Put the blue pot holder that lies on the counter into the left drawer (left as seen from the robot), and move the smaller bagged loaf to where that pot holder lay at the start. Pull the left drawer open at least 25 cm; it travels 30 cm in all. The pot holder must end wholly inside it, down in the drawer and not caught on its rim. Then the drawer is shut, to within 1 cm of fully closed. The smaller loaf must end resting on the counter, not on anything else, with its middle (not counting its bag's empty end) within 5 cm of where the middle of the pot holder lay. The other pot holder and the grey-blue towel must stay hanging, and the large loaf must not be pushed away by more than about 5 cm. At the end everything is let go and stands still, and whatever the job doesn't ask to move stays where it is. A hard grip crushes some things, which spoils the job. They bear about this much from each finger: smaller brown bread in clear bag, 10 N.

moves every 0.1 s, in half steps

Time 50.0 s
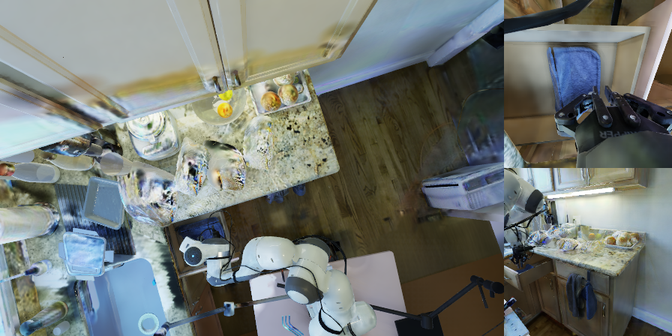C585 R445872181498599489529490405023e548747187

R576384485505498491500
R580406484505498491500
R581422486505498491500
R562450493505500491500
R547470498503500492500
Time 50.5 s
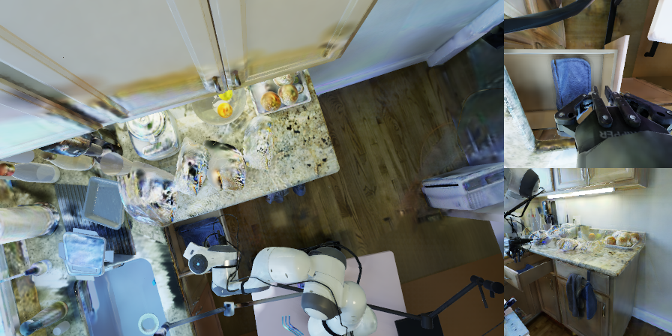C585 R454857179499600490529491405023e557734182

R530482500503500492500
R520488500501498493500
R513488501
R512486504
R509486505
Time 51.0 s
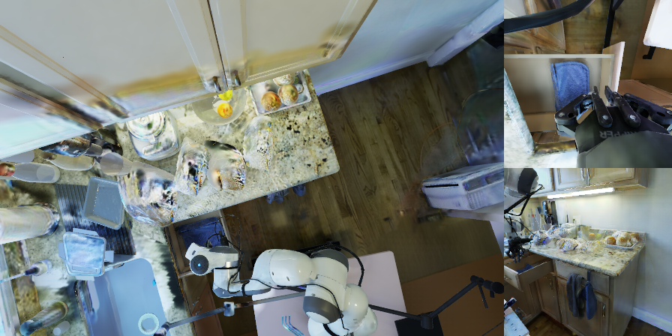C585 R456857178502600490530490405023e558732180

R507488506
R503494503
hold
hold
R498504496
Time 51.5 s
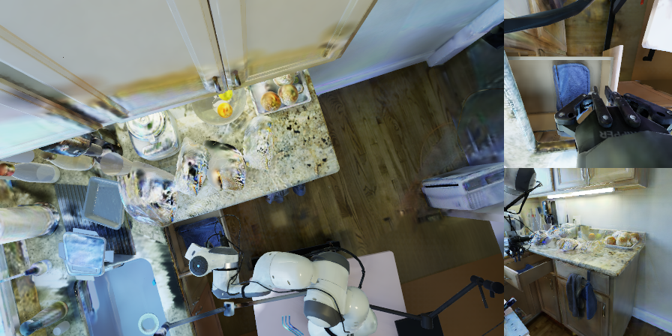C585 R457855179503600492530491405023e558730178

R497504499
R498504501
R498504501
hold
hold
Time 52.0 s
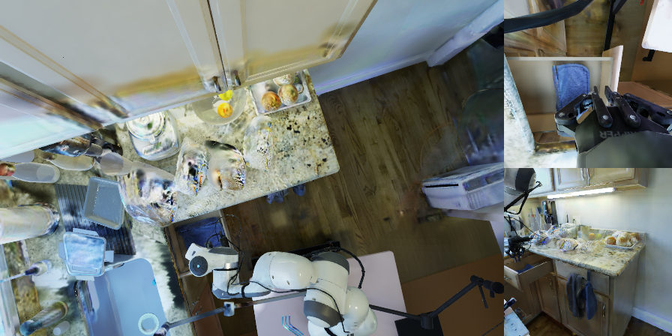C585 R457855179503600492530491405023e559730178

R496500500
R496500500
R496500500
R496500500
R496500502
R496500502
R496500502
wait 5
R517504484498502501500
R537506469496502502500
R568508445495502504500
R596508429493500505500
R619506422495500504500
R634506420497500503500
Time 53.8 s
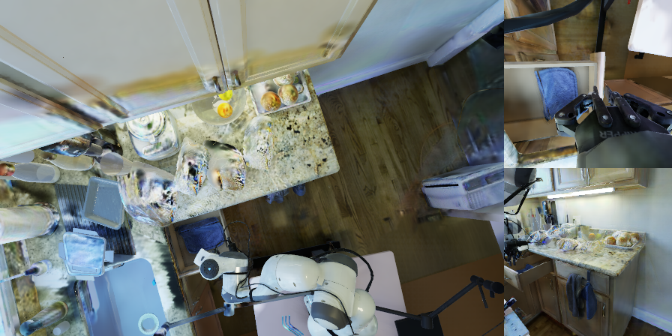C585 R467857167501599483529484406023e564727177

R627512430
R618518440505498502500
R589538463512498504500
R562554483519498505500
R536560502524498505500
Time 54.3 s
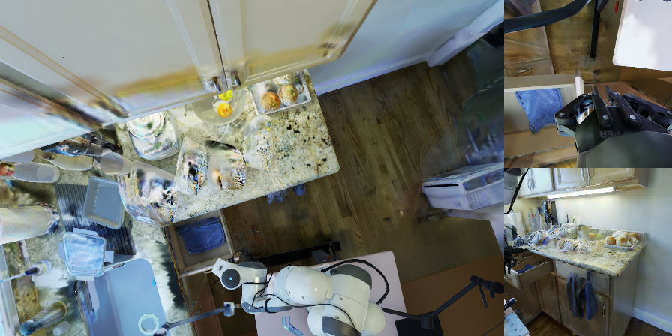C585 R482864157499599483529484406023e570721171

R514560514526498506500
R499538524524500505500
R493520529520500507500
R487504536518500506500
R485496541515500505500
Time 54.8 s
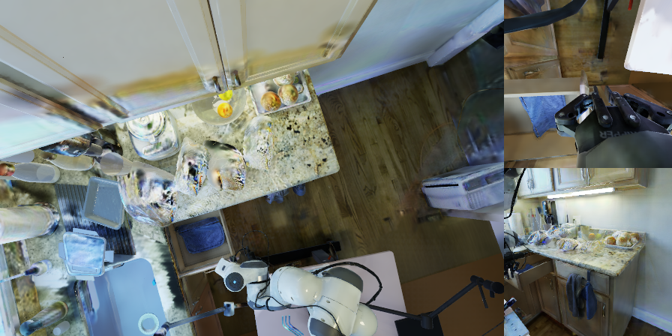C585 R482871161497600492529493405022e562721169

R480494545517500504500
R476494556519500505500
R460496582526500506500
R447498600534500508500
R435498618541500509500
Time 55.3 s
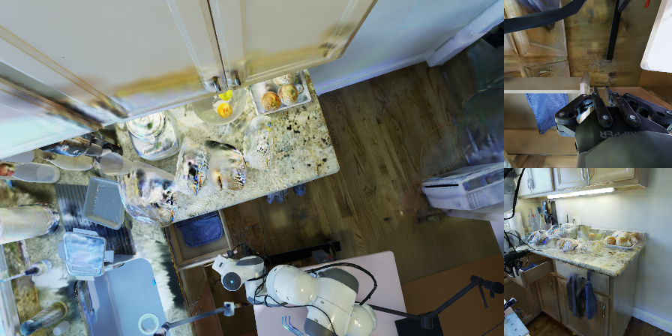C585 R478872171496600503529504404022e559723168

R425500627543500510500
R420502629543500510500
R420506629542500508500
R426512629542500508500
R430516627542500508500
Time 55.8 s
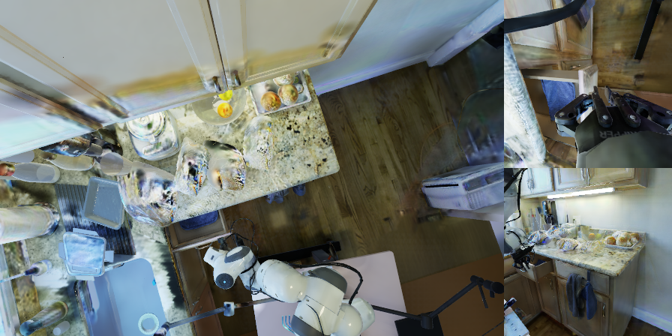C585 R466873192490595528529530409022e550727168

R435520625541500511500
R440522625541502511500
R443524623542502513500
R443524623542502513500
R449524610538500512500
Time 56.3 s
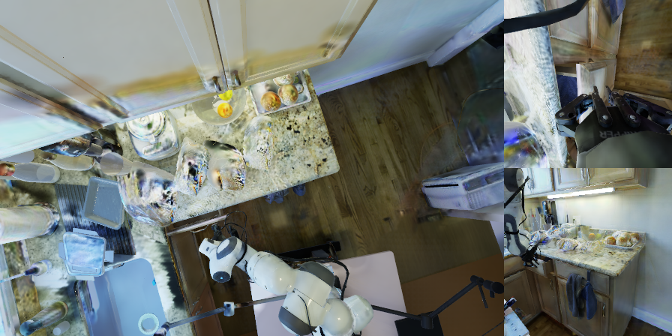C585 R457875213484585550525553419022e543734171

R452524598532500510500
R463520576523500508500
R472518557516500506500
R479514543510500504500
R485512537508500503500
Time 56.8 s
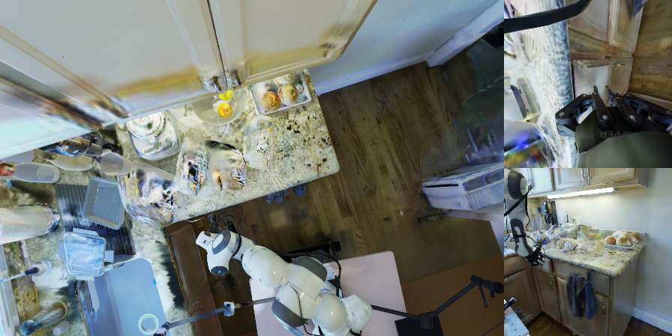C585 R452877224482579559523562425022e539740174

R487512536508500503500
R489512535510498502500
R488514538510498502500
R488514538508498503500
R491512534508500503500
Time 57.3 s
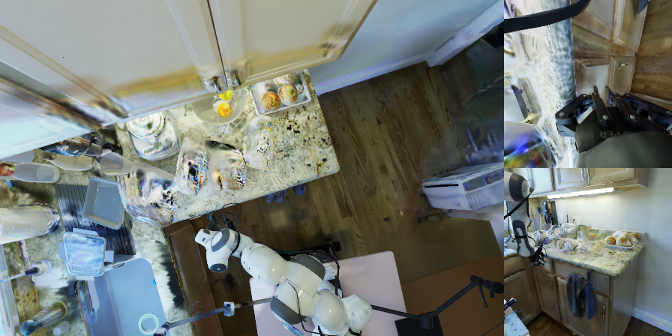C585 R450878227481578560523563426022e538742175

R493508535508500503500
R493504535508500503500
R493502535508500503500
R495502535507500501500
R495502535507500501500
R495502535507500501500
R495502535507500501500
R502490514507500501500
R510480494507500501500
R523460462507500501500
R536440431507500501500
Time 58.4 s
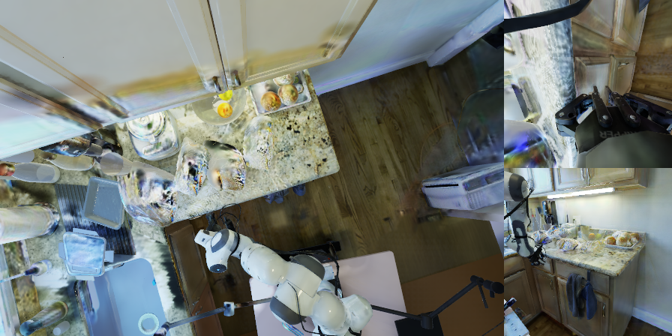C585 R450878227481578560523563426022e538742175

R543408417503502501500
R550384416497506499500
R547366446491510495500
R544358471490510491500
R539360490487508490500
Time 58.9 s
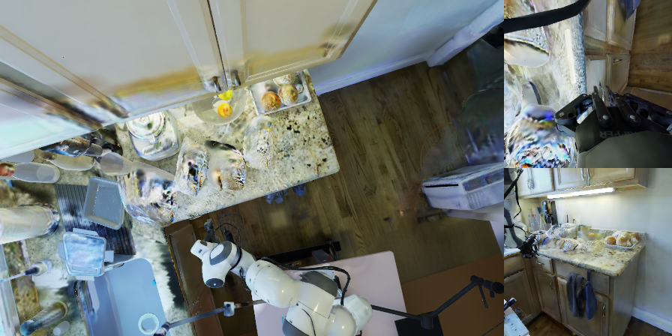C585 R451856217483580558518560422022e546727164

R536368498485506491500
R534378503483506490500
R530382505481506491500
R523386523479508487500
R513388542478510488500
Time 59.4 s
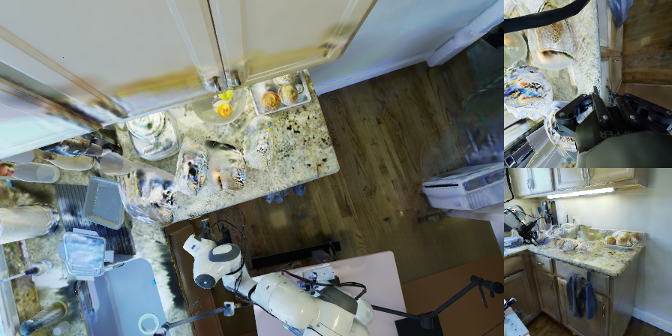C585 R452831220489587548514549414022e555718157

R495412580477510486500
R482438612475510487500
R470482636475510487500
R457518650474510489500
R451544648475508491500
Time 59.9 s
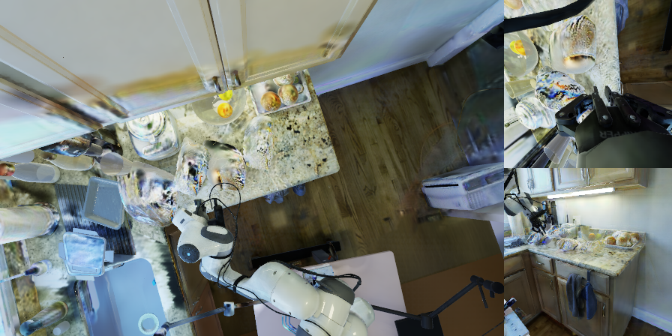C585 R449816241498592538510538408022e553723164

R450554645475508493500
R453550630477506492500
R456542618480506493500
R459534599482506494500
R465530586485506495500
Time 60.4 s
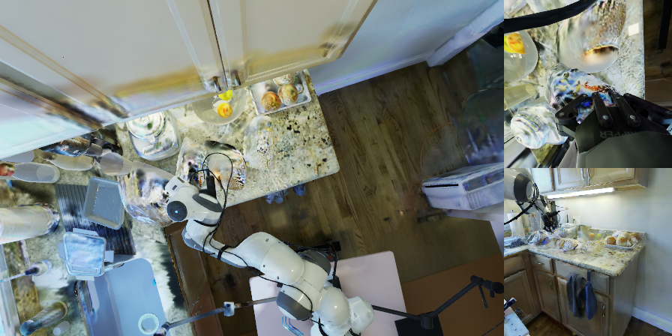C585 R442821263501596528507528404022e542742179

R475528558490504496500
R485526537492504497500
R495524519494502496500
R503518512494502496500
R510516509496502495500
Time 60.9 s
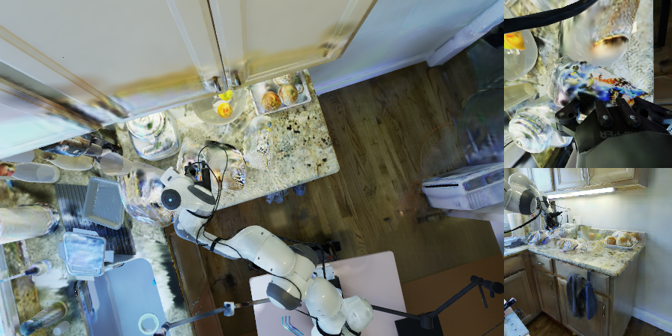C585 R438822268502597526506525403022e535754182

R514516507
R511516506
R508512503
R504506500
hold
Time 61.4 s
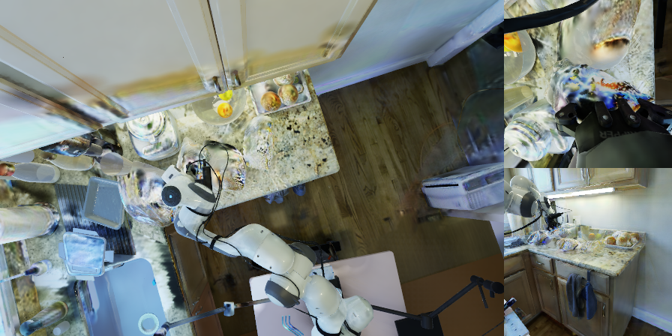C585 R440824269504597524506524403022e534756182

hold
hold
hold
hold
hold
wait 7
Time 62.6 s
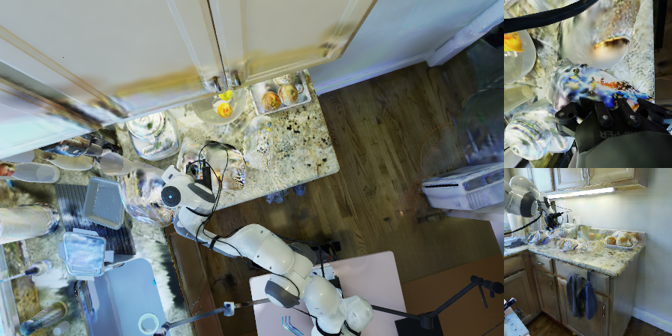C585 R440824269504597524506524403022e534756182

hold
hold
hold
R501524508500500500540
R501544519500500500540
R500572530501500502540
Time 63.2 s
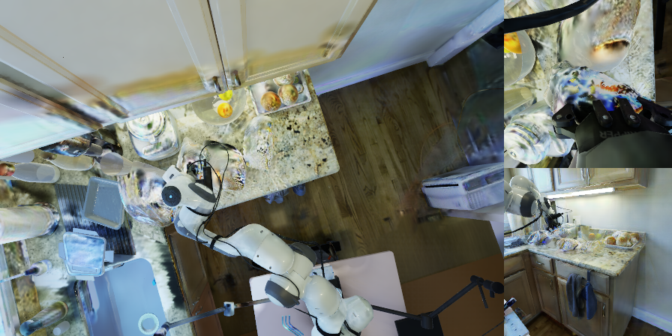C585 R441826269506597524506524403038e534757183

R494596537500500504540
R488606538500498506540
R483606537500498506536
R482594536502498506528
R483584533503498507519
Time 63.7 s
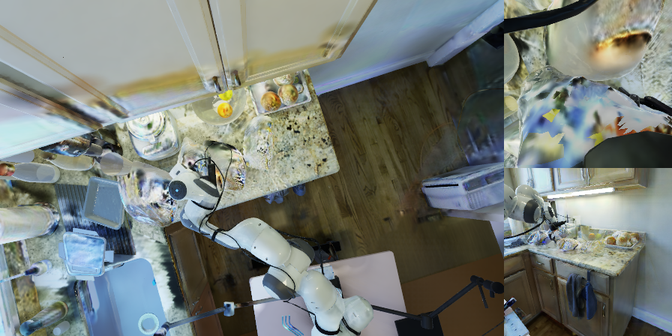C585 R443844273507597522505522403082e534763185

R495558528505498507510
R508538525505496507500
R519520520505498507500
R530508515504498505500
R538500508504498505500
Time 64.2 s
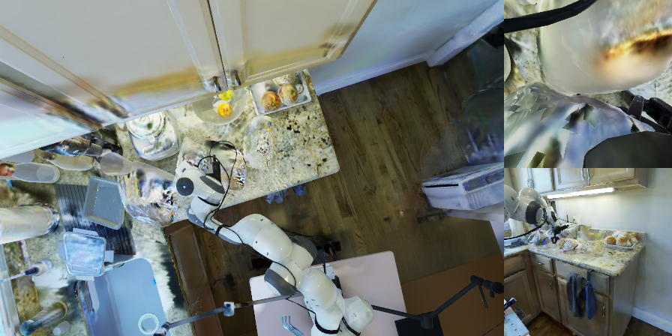C585 R447850276505597522505522403088e536764188

R539494501503498503500
R540494496
R540494492
R551496492
R559498491504498505500
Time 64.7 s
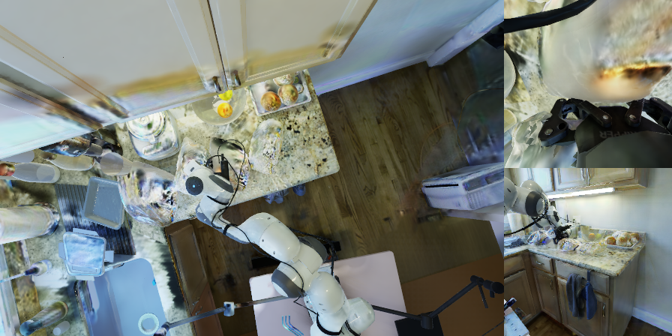C585 R456850277506597523506522403088e542755188

R570498490504498505500
R575496488
R577494487
R576492485
R572492485504498505500
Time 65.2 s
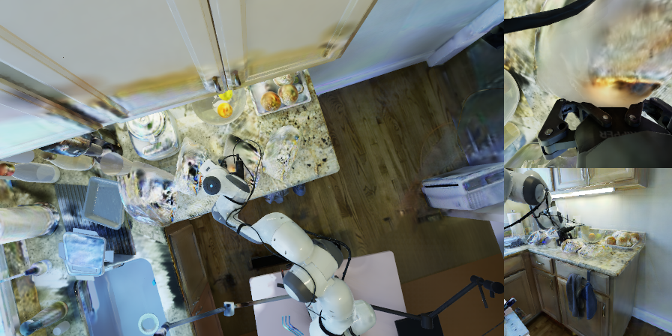C585 R473851277506597523505522403088e552744188

R569490484504496505500
R567490485502496506500
R566490486502494506500
R564488488502494506500
R563488489502494506500
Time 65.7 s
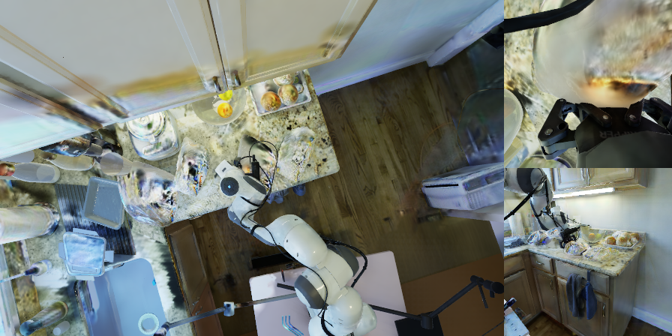C585 R489851276507597523504522403088e560736185

R561488490503494507500
R558488489503494507500
R558488489503494507500
R556488489503494507500
R556486489503494507500
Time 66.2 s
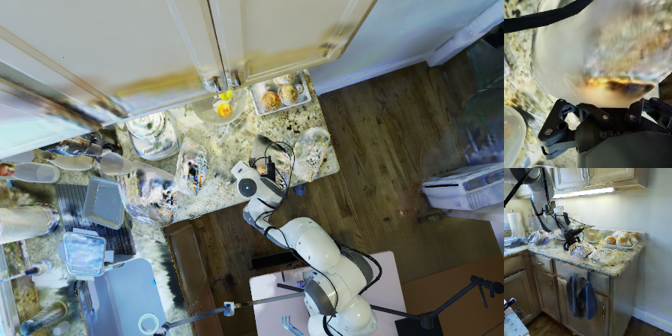C585 R506851275507597523504523403088e568730182

R555486492503494507500
R553484493503494507500
R554484495503492507500
R553484497503492507500
R554484499503494507500
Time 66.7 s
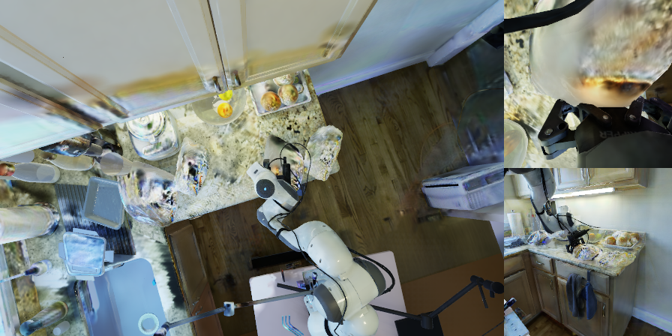C585 R520851274507597522504522403088e573725178

R550486501503494507500
R546484502505494507500
R520484502505492507500
R498484505505492507500
R479484507505492507500
